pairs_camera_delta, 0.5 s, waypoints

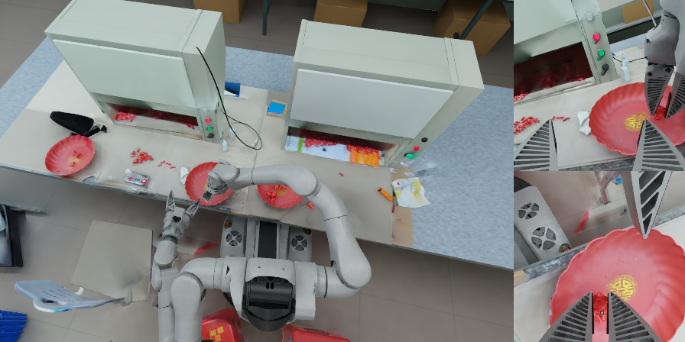R -202 99 1370, -19 27 94, -82 -58 0, 19. L -326 117 1271, 4 -63 78, 94 29 19, 119. Camera 1321, 0 -48 -88

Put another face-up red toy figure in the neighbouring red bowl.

R: position x=-13 y=+13 z=+24 rotation rx=-0.1 ry=+0.1 rz=-0.3 grip=-4 | L: position x=+0 y=+0 z=+0 rotation rx=-0.1 ry=-0.3 rz=+0.2
